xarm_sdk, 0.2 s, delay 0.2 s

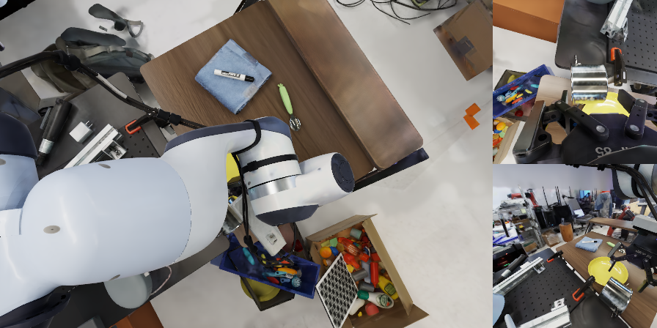R 409 -203 103, -55 12 -82, -16 96 24, 87. Camera 429 -213 906, 7 12 -99, 86 -52 0
arm.set_servo_cartesian([408.8, -203.4, 102.9, 163.5, -30.7, -162.1])
arm.set_gripper_position(850)

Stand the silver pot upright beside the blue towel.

arm.set_servo_cartesian([398.5, -204.0, 85.0, 165.1, -29.9, -162.4])
